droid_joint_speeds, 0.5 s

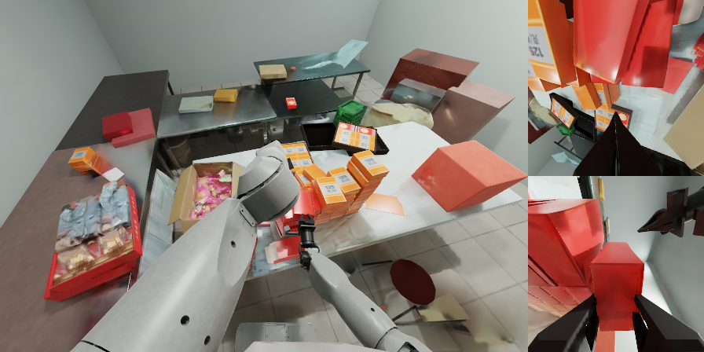R joints -2 -16 36 69 58 -27 -32, 586 -121 314, 100 -3 -2, 2 -1 100, 38. L joints 68 -17 -53 18 -98 -55 0, 753 -46 387, 7 -40 -92, -21 89 -40, 0. Torso joints -37. Base. Camera 158 62 1122, 63 1 -77, 1 -100 -1

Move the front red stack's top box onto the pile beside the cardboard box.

[0.00, -0.01, 0.00, 0.04, 0.00, -0.01, 0.02, 0.72, 0.03, 0.02, 0.17, 0.03, -0.19, 0.03, -0.02, 1.00, 0.000, 0.000, 0.000, 0.000]
